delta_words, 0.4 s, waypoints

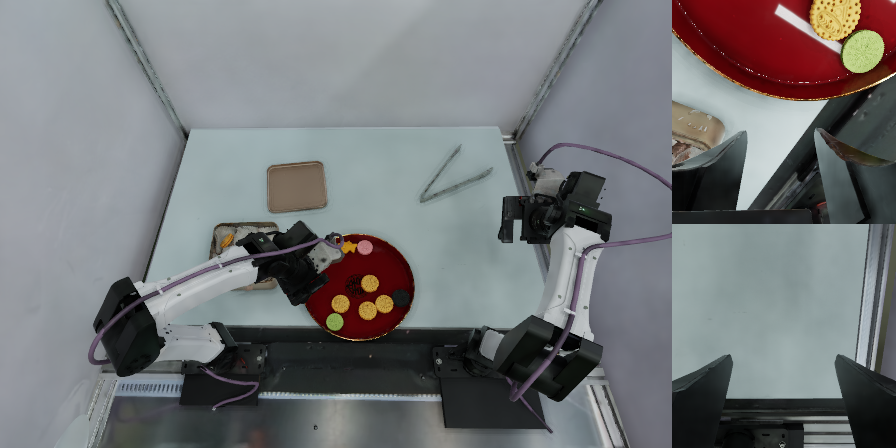R 413 758 416, 0 83 56, 100 0 -1, 85. L -108 857 323, 30 94 15, 51 -3 -86, 57. Camera 959, -2 86 51, 100 2 0

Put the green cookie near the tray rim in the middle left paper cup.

R right 0 tipaway 0 L right 72 down 23 near 46 tipaway 2 ccw 9 tipleft 1 close 1
